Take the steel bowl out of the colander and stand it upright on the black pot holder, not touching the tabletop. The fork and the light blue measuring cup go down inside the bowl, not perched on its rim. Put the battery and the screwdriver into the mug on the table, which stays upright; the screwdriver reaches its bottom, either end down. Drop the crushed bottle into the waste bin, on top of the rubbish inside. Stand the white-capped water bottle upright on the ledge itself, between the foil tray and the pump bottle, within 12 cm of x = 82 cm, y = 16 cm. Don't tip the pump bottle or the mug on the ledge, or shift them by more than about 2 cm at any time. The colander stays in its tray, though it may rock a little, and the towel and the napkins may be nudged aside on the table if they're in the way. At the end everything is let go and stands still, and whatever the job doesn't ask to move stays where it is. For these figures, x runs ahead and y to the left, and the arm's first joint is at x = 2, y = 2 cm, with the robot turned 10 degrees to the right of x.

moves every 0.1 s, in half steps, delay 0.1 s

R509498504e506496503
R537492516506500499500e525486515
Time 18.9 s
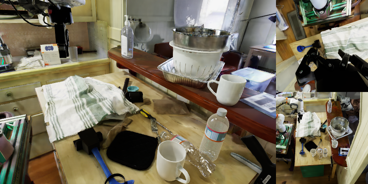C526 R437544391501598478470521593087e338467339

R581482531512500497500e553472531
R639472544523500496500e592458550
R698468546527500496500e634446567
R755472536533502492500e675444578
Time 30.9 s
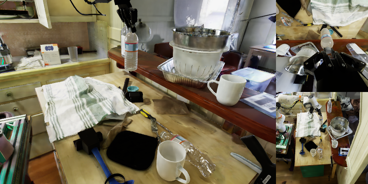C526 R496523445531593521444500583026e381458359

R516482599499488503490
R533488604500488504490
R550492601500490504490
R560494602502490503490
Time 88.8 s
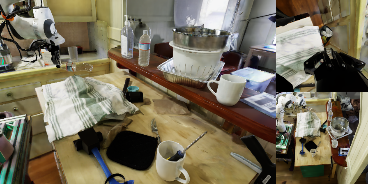C526 R376588501495596526474474593023e390467384

R424504561496494498490
R424504561496494498490
R427510561496494498490
R427516561496494498490
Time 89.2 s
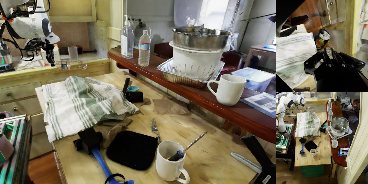C526 R364589508494597525470474592023e390471391

R429520560496494498490
R432536558498494497490
R437550555498494497490
R442560552498496497490
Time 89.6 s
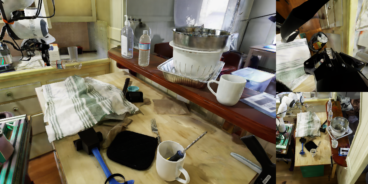C526 R352592516492597525466474590023e389476400

R456576544
R467586538
R475590533
R480592530
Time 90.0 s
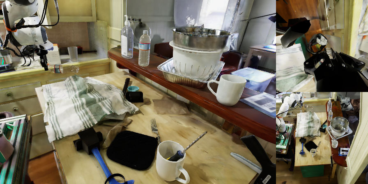C526 R346603519492597523464476590023e388484408

R484594528
R487592526
R487594526
R486594527
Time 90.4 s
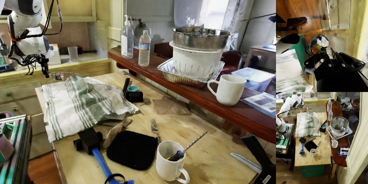C526 R344617521493597522464477590023e386492416

R484592528
R481594532496500498490
R481594534489496497490
R482592536485494497490
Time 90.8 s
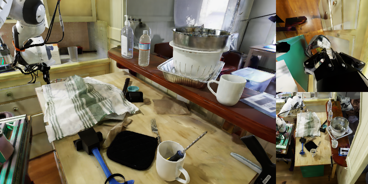C526 R342631522493598520464478591023e385501422

R484596537479492496490
R482594536477492497490
R478586534478492499490
R477568532484494500490
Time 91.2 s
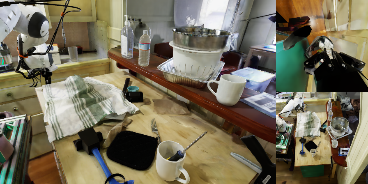C526 R341645525494599511461487591023e383514427

R479558528485494502490
R482546524487494501490
R484538521487496501490
R485532518488496500490
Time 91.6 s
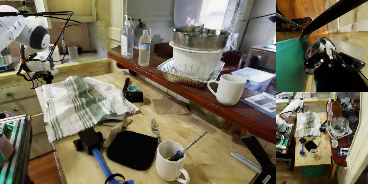C526 R339654527494600504459493591023e380526430

R486526515491496501490
R486522513491496501490
R490520511491496501490
R492520510491496501490
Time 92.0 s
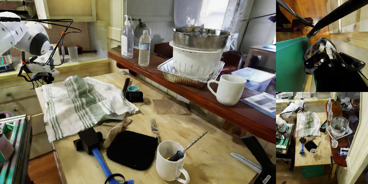C526 R338658529494600501458497591023e377532431

R491518508491496501490
R490514506494498501490
R490508506494498501490
R492502502
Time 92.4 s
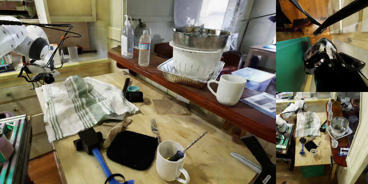C526 R338661530495600499458499591023e375537432

R494498501
R494496501
R495496499
R495496499
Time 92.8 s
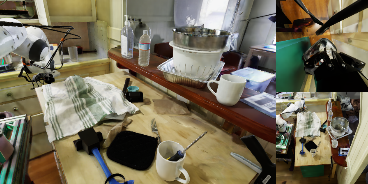C526 R338661530494600498458499591023e375539432

R496498500
hold
hold
hold
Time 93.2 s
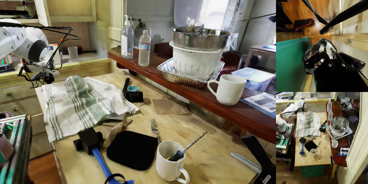C526 R337660530494600497457501590023e374539432

hold
hold
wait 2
R502500499500500500526
R502498499500500500526
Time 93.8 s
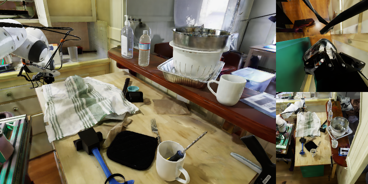C526 R337661530494600497457501590023e374540432

R502498499500500500526
R502498499500500500518
R505474497504502500510
R509448495507506500500
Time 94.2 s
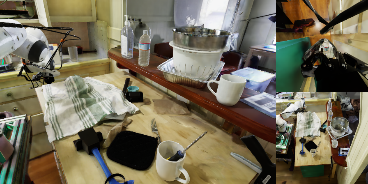C526 R337661530494600497457501590048e374539432

R516402488514512501500
R524364481522518501500
R535338465523522500500
R546326448522524499500
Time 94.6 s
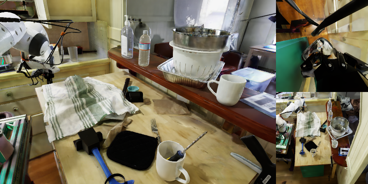C526 R337650534492600504461493592049e377529431

R542372441516518495500
R547384431516518495500
R549390430517518497500
R556394433515518498500
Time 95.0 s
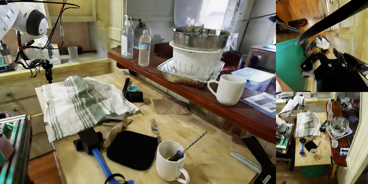C526 R342629532492599514468485594049e382508425

R561396434510516497500
R563400433504514495500
R557406434501512497500
R554412434497512499500
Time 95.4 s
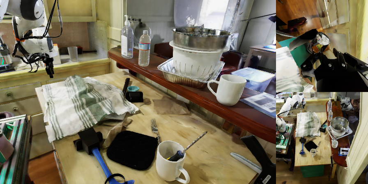C526 R350615527495598518473481594049e385494417

R556418430497510499500
R562422427495508499500
R566424427494506497500
R568424426494504497500
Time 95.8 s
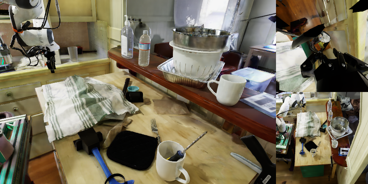C526 R357604522495598517478482596049e388485410

R567424428495504496500
R567426428495504496500
R567428428495504496500
R567428428495504496500
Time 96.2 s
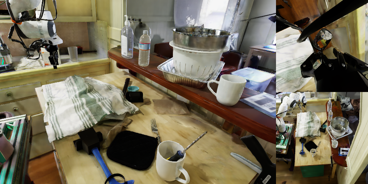C526 R366594516495599515481484597049e390477401

R567428428494506494500
R567428428494506494500
R568428430494506494500
R566428431495506496500
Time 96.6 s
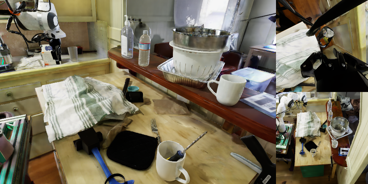C526 R375584509496599512483487598049e389471393

R567428433495506496500
R565424437495506496500
R562422440496506493500
R558416445494510494500
